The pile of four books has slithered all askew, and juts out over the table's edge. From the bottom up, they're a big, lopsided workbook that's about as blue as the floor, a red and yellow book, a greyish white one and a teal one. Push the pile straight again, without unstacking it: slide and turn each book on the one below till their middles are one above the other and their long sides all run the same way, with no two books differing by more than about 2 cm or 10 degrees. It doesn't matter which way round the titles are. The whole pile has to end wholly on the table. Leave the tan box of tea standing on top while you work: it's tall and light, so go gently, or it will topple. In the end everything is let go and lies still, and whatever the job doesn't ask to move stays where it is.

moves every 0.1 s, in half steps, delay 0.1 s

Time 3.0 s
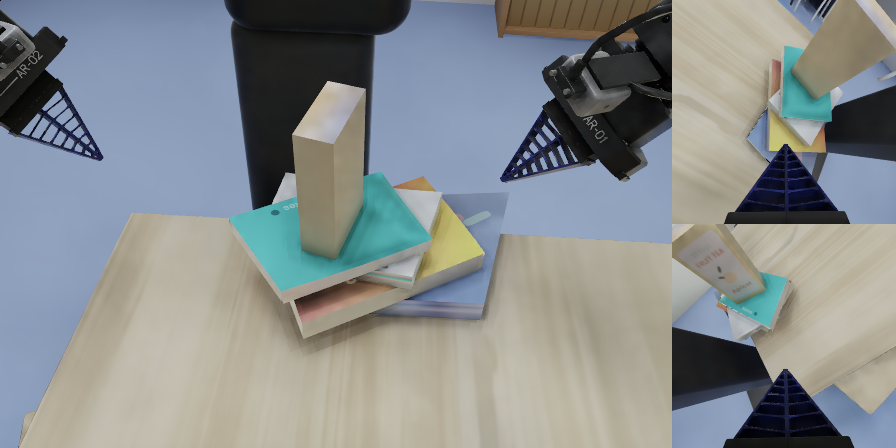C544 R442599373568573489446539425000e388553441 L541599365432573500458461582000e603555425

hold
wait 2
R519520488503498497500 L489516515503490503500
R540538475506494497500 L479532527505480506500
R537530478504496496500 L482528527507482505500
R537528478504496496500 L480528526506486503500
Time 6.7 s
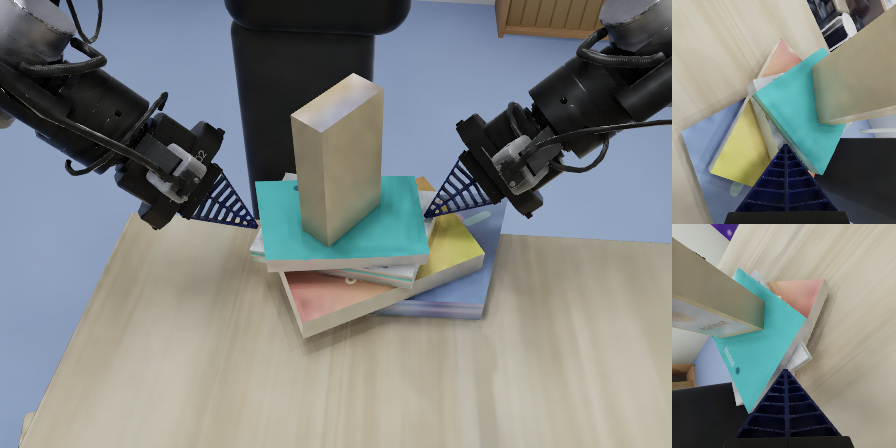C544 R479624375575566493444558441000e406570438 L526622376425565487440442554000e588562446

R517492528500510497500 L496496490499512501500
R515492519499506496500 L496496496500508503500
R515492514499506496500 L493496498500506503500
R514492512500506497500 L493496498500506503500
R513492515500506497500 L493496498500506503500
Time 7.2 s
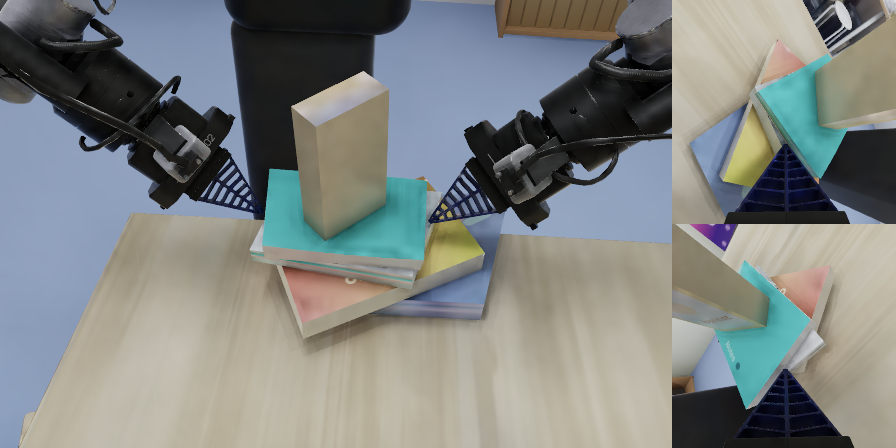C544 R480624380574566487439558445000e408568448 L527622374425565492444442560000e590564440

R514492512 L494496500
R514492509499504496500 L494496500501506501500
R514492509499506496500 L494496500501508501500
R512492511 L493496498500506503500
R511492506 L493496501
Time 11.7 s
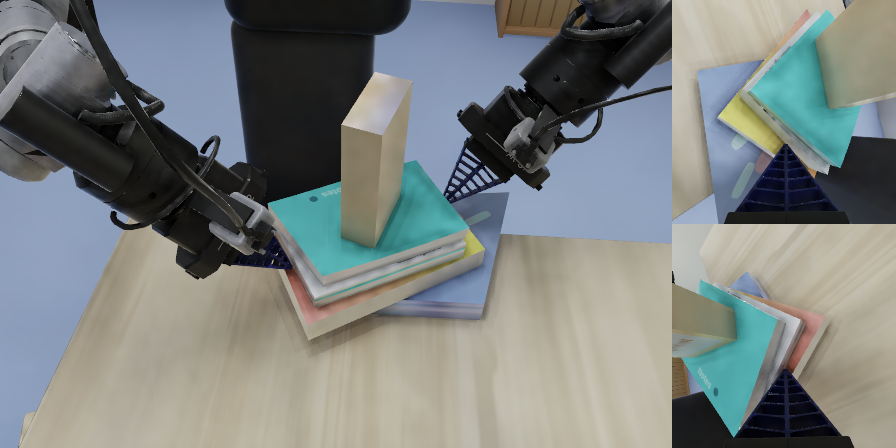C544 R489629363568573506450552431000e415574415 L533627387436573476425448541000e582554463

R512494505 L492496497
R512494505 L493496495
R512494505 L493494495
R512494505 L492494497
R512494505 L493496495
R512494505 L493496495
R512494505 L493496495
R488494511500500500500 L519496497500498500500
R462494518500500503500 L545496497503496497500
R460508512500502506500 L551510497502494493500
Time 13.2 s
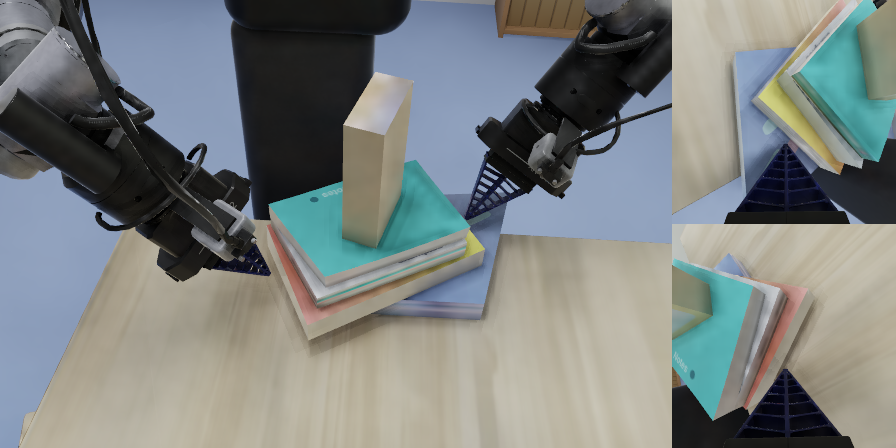C544 R483634365563577504445548432000e413573418 L541634386442578474420452535000e582554463

R519496507 L482494489
R518492508 L481492491
R515496511500502500500 L493494493500502500500
R518496516501504499500 L499494493499504501500
R521496524501506499500 L505494490499506501500
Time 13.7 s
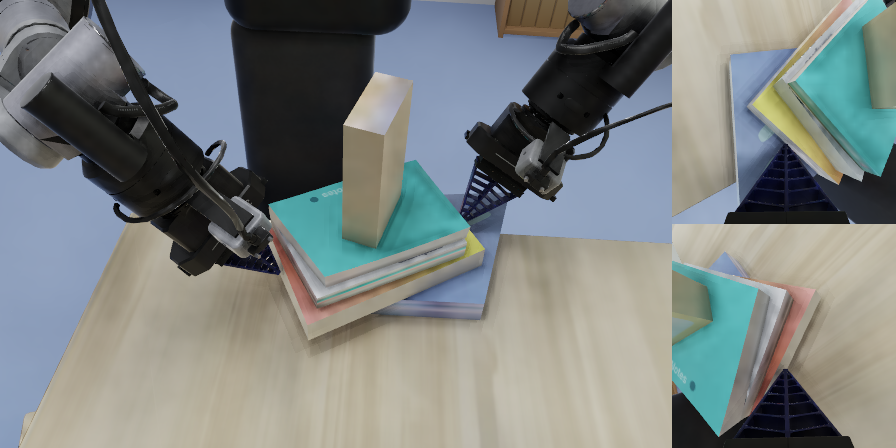C544 R485634366560580502442546433000e415574420 L539634385445580475418453534000e581556462

R525496528502506496500 L512496489499506501500
R529494533502504496500 L516496491499506501500
R529494533502506496500 L516496491499508501500
R531494534502506496500 L516496491499510501500
R532494536502506496500 L518496490499508501500
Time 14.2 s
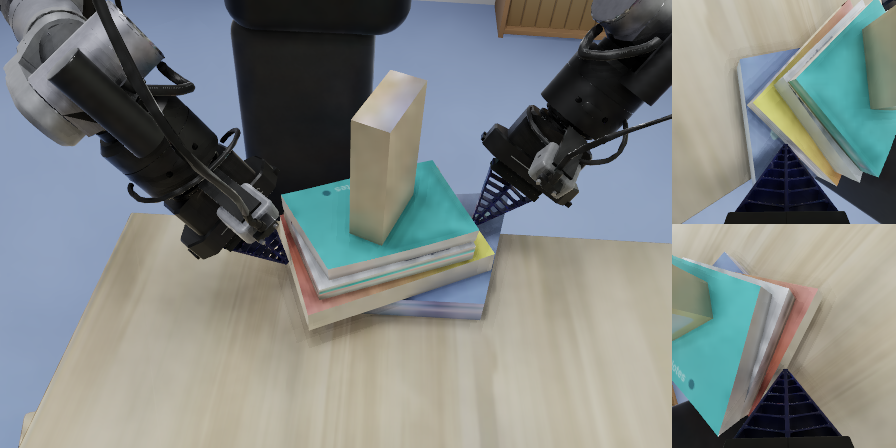C544 R487635371559580497436545437000e416575426 L543633384443579479421454540000e586556458

R535494536500506494500 L519496491499508501500
R535492536500508494500 L517496492501510501500
R535492536503508494500 L516498491501508501500
R535492536503508494500 L516498488499508501500
R535492533500506494500 L515496492499508501500
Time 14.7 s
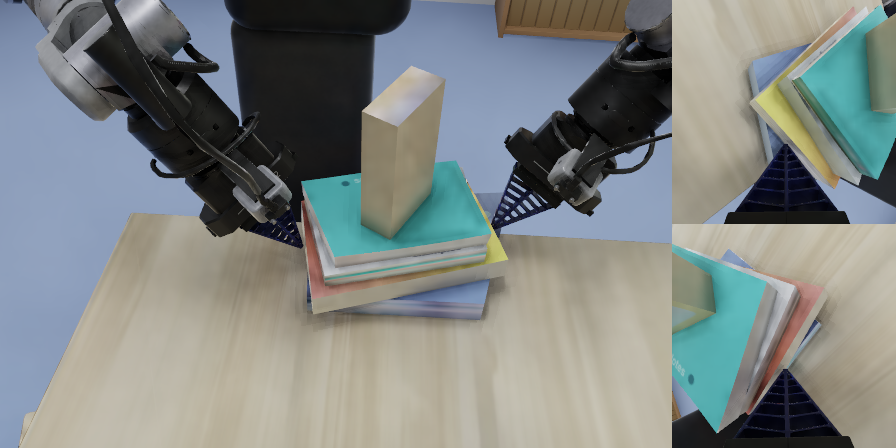C544 R491635377559580492431545443000e418575435 L548633382441579484425453546000e591556453

R534490531500506494500 L512496492499508501500
R527490521502504496500 L504498496
R526490517500502494500 L502498496501504501500
R525490515500502494500 L502496496
R526490517500502494500e500498508 L502496496499504501500
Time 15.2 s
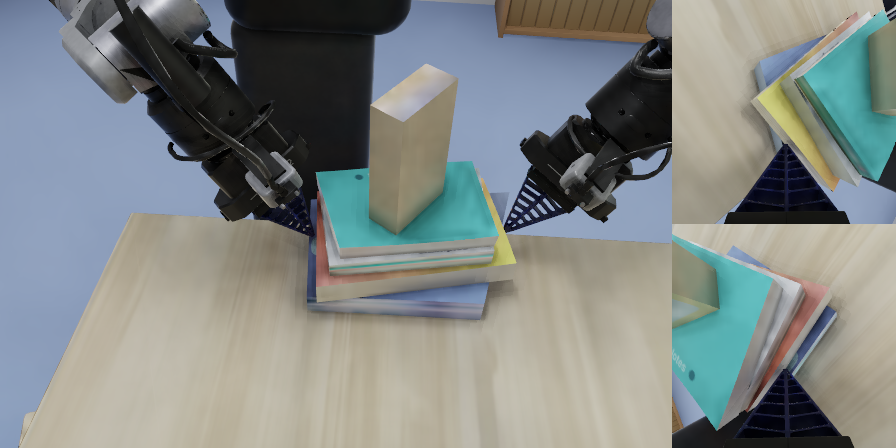C544 R495635382558580489428545447000e420575441 L552633381441580487427454550000e594556449

R525490513e496498504 L500498497
R523490514500502494500 L500498497500504503500
R525490515500504494500 L500496497
R525490515 L500496497
R522490510 L497498500
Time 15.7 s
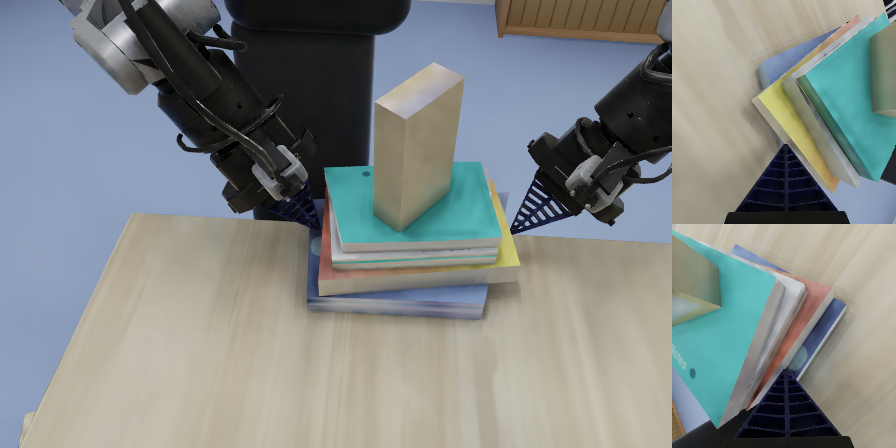C544 R496635384558580487427545449000e420574444 L553633380440579489429454553000e595556448

R518490505 L494498500
R517490504 L494496500
R517490504 L494496500
R517490504 L494498500
R517490504 L494498500
R517490504 L494496500
R517490504 L494496500
R522490504 L499498501
R525490504 L503498500
R510490505 L517494501
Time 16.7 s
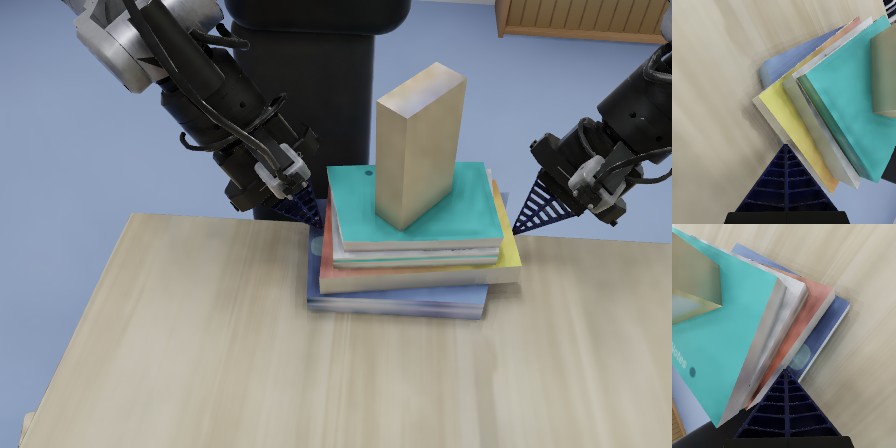C544 R497635385558580487426545449000e420574445 L554633380440579489429454553000e595555448

R490490504 L525492501
R468478497 L529496523490504495500
R452472492 L526498547479506489500
R454456485499500501540 L517496563479504489500
R457446479499500501540 L514494566479502489500
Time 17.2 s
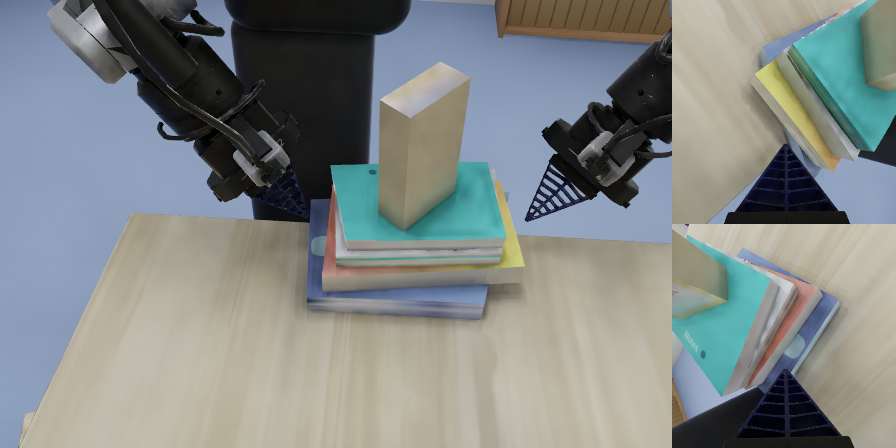C544 R492630385560579488428547449005e415572445 L559632386442580483430462560000e594550456

R471456477497502500540 L510496550485500492500
R476460476497502500540 L499496552488500492500
R474452475500500500540 L491494559483502491500e492418553
R475450469497500500540 L490496566486502494500e584350500
R479456471497500500527 L467506562486504494500
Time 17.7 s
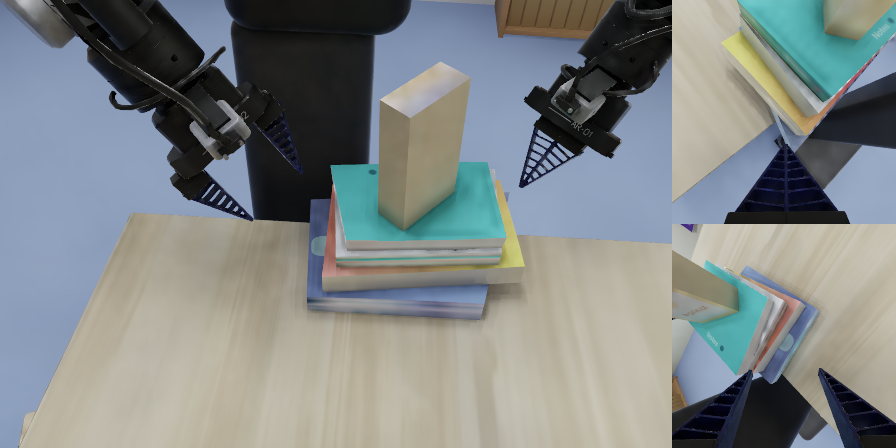C544 R484618380560579488428548450083e410571440 L560630400448581471428478566000e588536471

R482460474499500501512 L447516564483506491500e606402412
R486468478 L444514561486506494500e548456454
R491478484 L437516543486506496500e475512526
R491484487 L431522519485504495500
R492486488e480490483 L439526507485500495500
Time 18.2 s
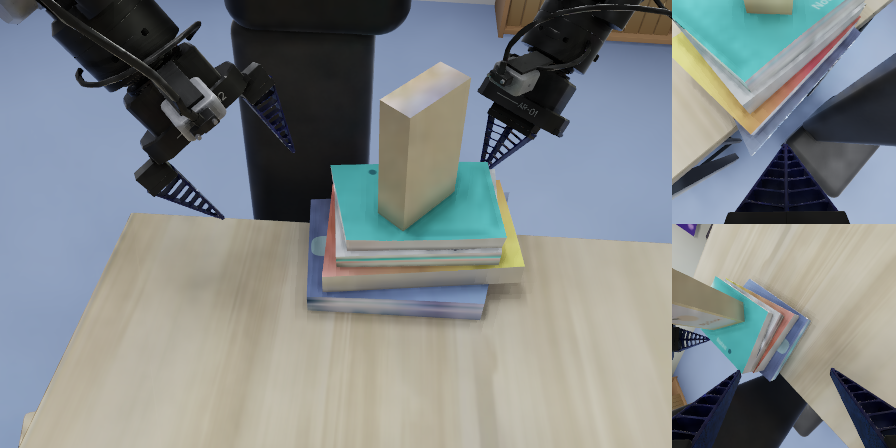C544 R480610376560579488428547449102e407571433 L548635410452579462431493572000e600521465

R495492491e479488489 L440524503483500493500e437540541
R500496497 L436526498479504489500
L452516498485502495500
L461510487485502495500
L459510472478504490500
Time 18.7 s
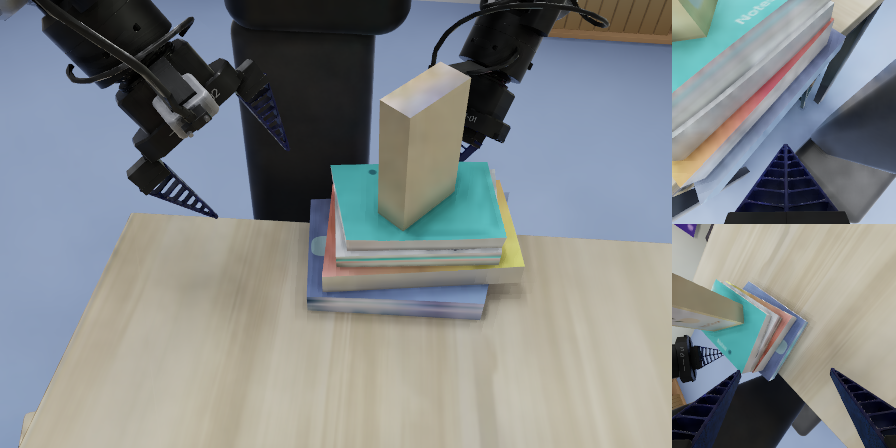C544 R479609375560579487428547449102e404569431 L533640410457576451433510574000e583531476

L467506473486502494500
L488502478
Re489494497 L500500476
Re489492497 L501498477e506512492
L500498476e510512491
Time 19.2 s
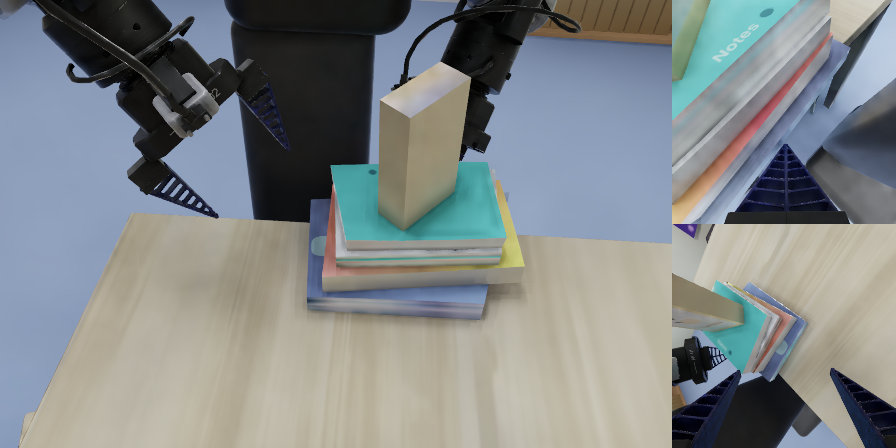C544 R479609374560579487428547449102e404569431 L528642405459574447435517574000e576536478

L497496473
L496494463
L498490453494498503500
L500500500500500500500
L500500500
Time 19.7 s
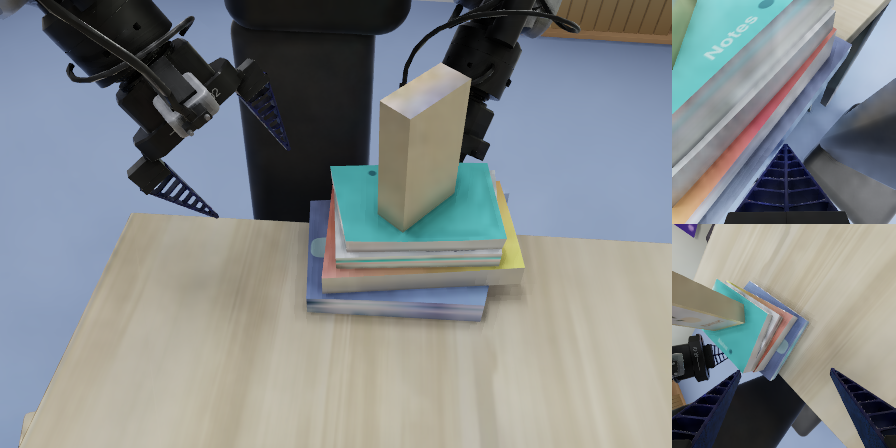C544 R479609375560579487428547449102e403569431 L528643403458575449436515575000e577538476

hold
L499498493
L502498496
L502500496
L499500496499492514500
L497500494499484525500
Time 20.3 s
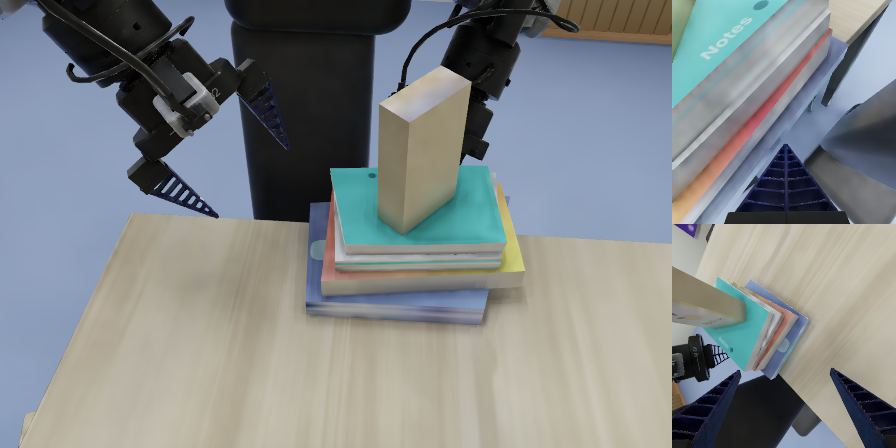C544 R479609375560579487428547449102e403569430 L527643403457574448435514574000e579538475

L496502501499486528500
L493502501499486528500
L493502501497486527500
L492502500497484527500
L495500494501492516500
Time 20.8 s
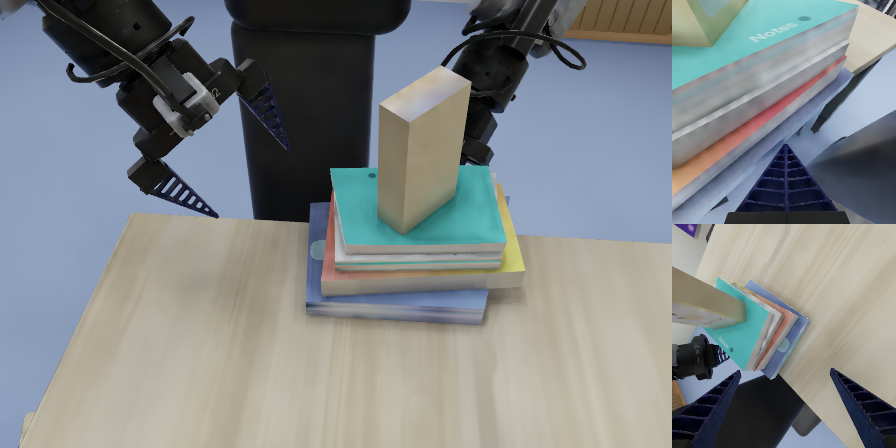C544 R479609375560579487428547449102e403569430 L526643403448561440423496563000e591541465

L499500490
L501496486
L502494482
L504492475
L504492469
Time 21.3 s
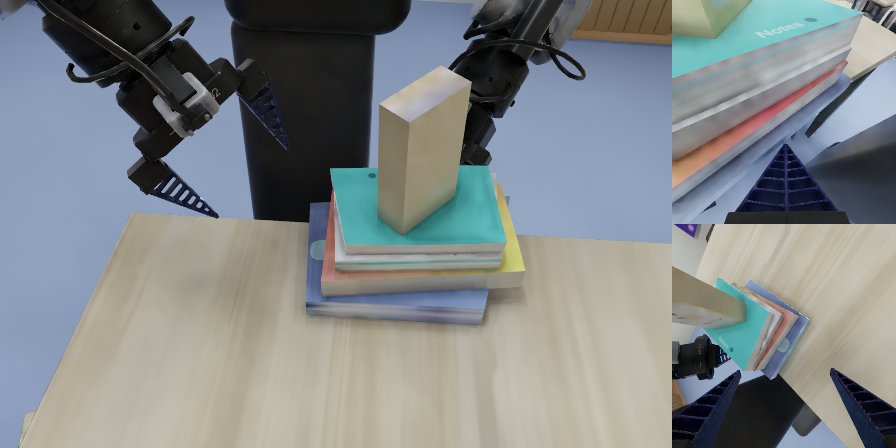C544 R479609375560579487428547449102e403569430 L525643403446560441422491562000e594543462

L505492461494498500500
L505490455493498501500
L505490449493496501500
L505490452
L500500500500500500500
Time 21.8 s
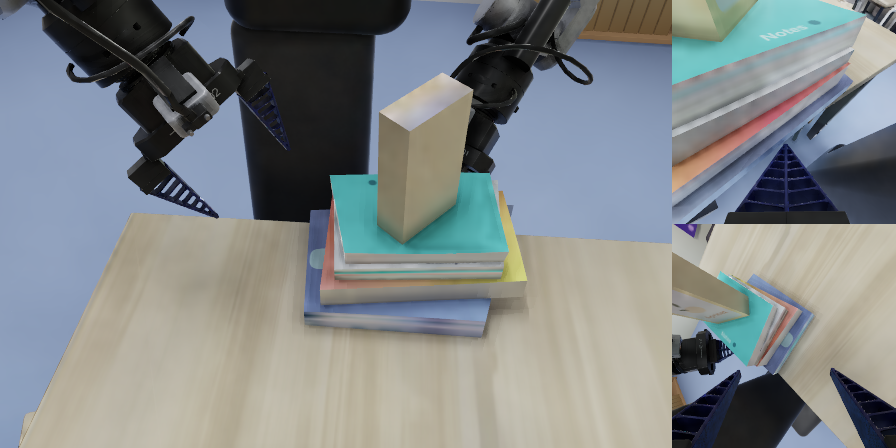C544 R479609375560579487428547449102e403569430 L526643399446560441423492563000e594544461

L500500500
hold
hold
hold
hold
